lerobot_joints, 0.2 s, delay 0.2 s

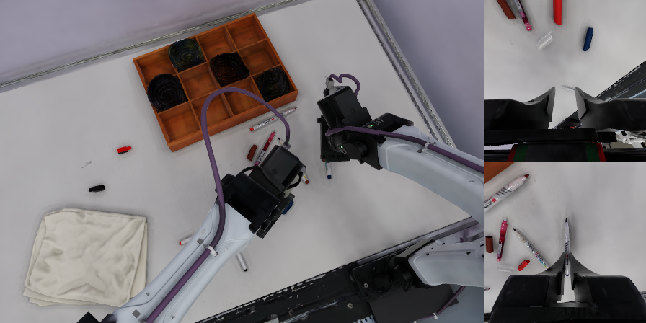R joints 10 92 50 -28 10 26, 301 -264 34, 36 -11 -93, -29 -96 0, 9. L joints -58 117 95 -57 0 1, 216 -36 81, 10 -16 -98, -86 -52 0, 42. Camera 152 4 755, 26 -9 -96, -34 -94 0
{"right_j1.pos": 10.1, "right_j2.pos": 91.5, "right_j3.pos": 49.5, "right_j4.pos": -28.1, "right_j5.pos": 10.4, "right_j6.pos": 25.8, "right_grip.pos": 11, "left_j1.pos": -57.9, "left_j2.pos": 117.4, "left_j3.pos": 95.2, "left_j4.pos": -56.9, "left_j5.pos": -0.5, "left_j6.pos": 1.2, "left_grip.pos": 51}

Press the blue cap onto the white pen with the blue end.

{"right_j1.pos": 4.9, "right_j2.pos": 89.6, "right_j3.pos": 56.9, "right_j4.pos": -36.4, "right_j5.pos": -10.2, "right_j6.pos": 16.0, "right_grip.pos": 0, "left_j1.pos": -57.9, "left_j2.pos": 117.4, "left_j3.pos": 95.2, "left_j4.pos": -56.9, "left_j5.pos": -0.5, "left_j6.pos": 1.2, "left_grip.pos": 51}
